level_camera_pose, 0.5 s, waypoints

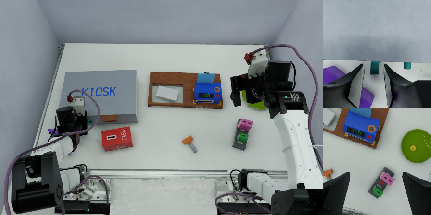R 297 706 459, -17 67 72, 96 -5 28, 88. L -356 930 431, -15 69 71, 99 15 6, 32. Camera 976, 0 87 49, 100 0 0
R574676365483567572596495528088 L411733358485569571599515506032

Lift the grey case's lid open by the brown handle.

L416722352486570570599515505032
